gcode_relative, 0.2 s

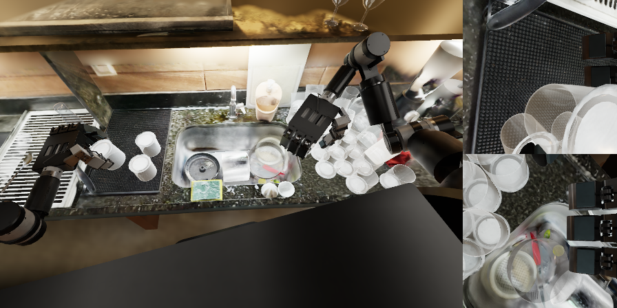R 362 -400 182, 15 -39 -91, -11 -92 38, 34, tips -112 -66 130, -103 -104 130, -79 -123 129, -56 -142 123. L 511 322 169, -3 -24 -97, 85 51 -15, 56, tips -107 55 138, -133 142 133, -94 145 135, -66 157 127. Base. Head -14 57. Camera 40 -17 767, 53 -13 -84, -24 -97 0

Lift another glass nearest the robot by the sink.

T1 G91 G1 X-2.3 Y-7.7 Z-5.1 A0.0 B0.0 C0.8 S33.2
T2 G91 G1 X0.6 Y9.3 Z-8.1 A3.9 B0.1 C1.2 S54.2
